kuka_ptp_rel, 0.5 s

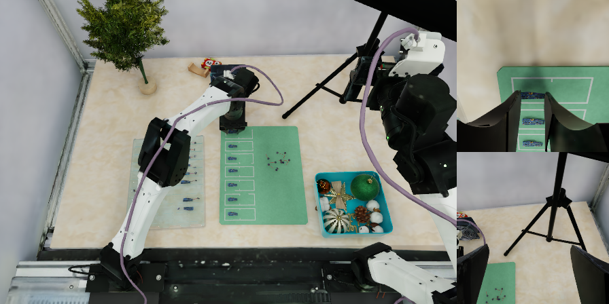R joints 21 56 78 -28 24 4, 315 -265 424, 99 -7 -11, -7 -100 -4, 86. L joints -34 143 126 -56 -12 -32, 448 27 27, 36 1 -93, 0 -100 -1, 27. Camera -155 16 959, 49 2 -87, 0 -100 -2

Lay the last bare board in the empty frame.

L: PTP_REL {A1 -0.03, A2 -0.34, A3 -0.68, A4 0.50, A5 -0.23, A6 -0.15}
L: GRIP(39.1)
